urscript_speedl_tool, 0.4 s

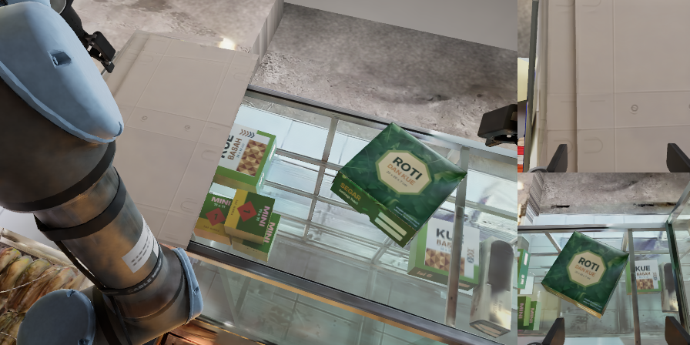R 330 400 275, 14 88 45, 95 1 -33, 88. L -367 625 649, 14 99 10, 96 -10 -27, 87. Camera 811, 0 86 52, 100 0 0

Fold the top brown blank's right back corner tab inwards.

speedl(in_tool([0.000, 0.000, 0.000, 0.00, 0.00, 0.00]), a=5) # right
rq_move(0) # right
speedl(in_tool([0.011, -0.069, 0.192, -0.03, -0.20, -0.01]), a=5) # left
rq_move(2) # left
